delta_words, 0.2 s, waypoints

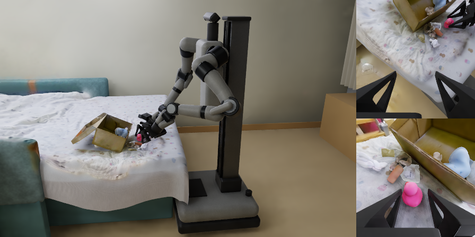R -248 803 1868, -54 52 -66, -77 1 64, 60. L -155 681 1541, -47 79 39, 64 0 77, 89. Base. Camera 1047, 0 34 94, 100 0 0

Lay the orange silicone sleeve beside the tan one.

R right 3 up 4 near 2 tipaway 0 open 2 L right 0 tipaway 0
